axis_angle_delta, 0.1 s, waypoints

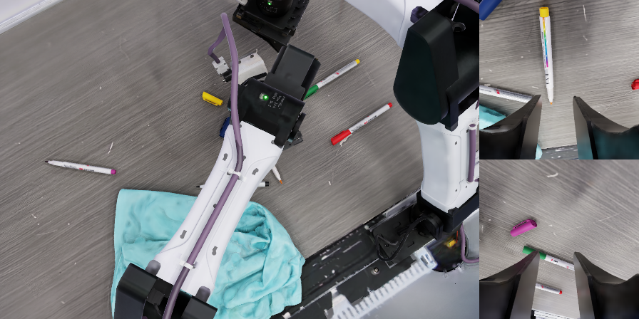R 407 -254 81, 5 7 -100, 53 -85 -3, 38. L 256 -132 67, 20 -11 -97, -12 -99 9, 34. Camera 146 0 759, 16 -10 -98, -53 -85 0

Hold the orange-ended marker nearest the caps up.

right position: 0.7 -0.6 0.2; rotation: -0.72 -0.43 -0.54 2.1; gripper: 3.8
left position: 0.2 0.4 -1.6; rotation: 0.85 0.16 0.49 2.5; gripper: 3.5
